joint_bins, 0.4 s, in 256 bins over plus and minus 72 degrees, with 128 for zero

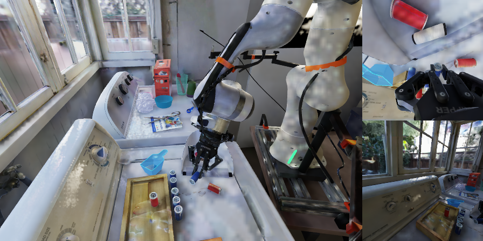R joints 6 4 25 -151 110 164 -140, 390 232 44, 26 49 -83, -89 45 -1, 23. Camera 385 679 558, 12 -83 -54, -99 -15 0

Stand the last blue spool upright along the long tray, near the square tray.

128 128 128 128 128 128 128 0
